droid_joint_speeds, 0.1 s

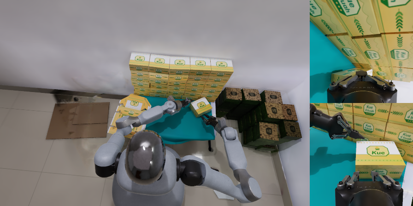R joints -91 25 40 96 47 -17 -30, 482 -398 64, 68 42 -60, 52 -86 0, 31. L joints 16 -91 39 -64 -134 -6 -26, 613 -314 78, 54 -70 -47, 28 -38 88, 0. Camera -105 -27 1303, 47 2 -88, 9 -100 2

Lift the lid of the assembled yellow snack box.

[0.06, 0.00, -0.06, -0.01, 0.00, -0.01, 0.01, 0.71, -0.11, 0.02, 0.24, 0.07, -0.25, -0.09, 0.16, 1.00]
